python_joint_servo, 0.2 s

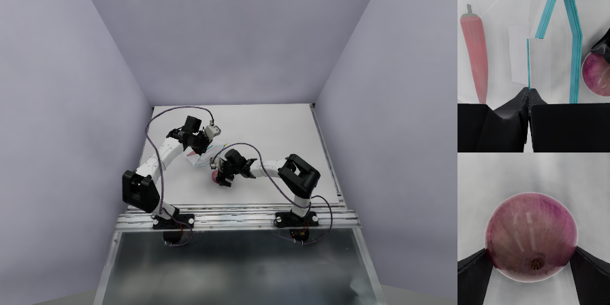R joints 52 105 55 3 -24 -22, 222 70 35, 6 74 -66, 100 -9 -2, 77. L joints -23 88 74 -47 13 26, 323 148 157, 36 -39 -85, -78 -63 -4, 2. Camera -152 13 951, 50 1 -87, -1 -100 -2
right.servo_j([0.901, 1.835, 0.968, 0.060, -0.421, -0.390])
right.gripper.move(0.077)
left.servo_j([-0.399, 1.537, 1.299, -0.812, 0.219, 0.452])
left.gripper.move(0.002)

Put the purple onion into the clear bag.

right.servo_j([0.911, 1.850, 0.990, 0.065, -0.419, -0.389])
right.gripper.move(0.055)
left.servo_j([-0.408, 1.506, 1.268, -0.782, 0.191, 0.427])
left.gripper.move(0.000)
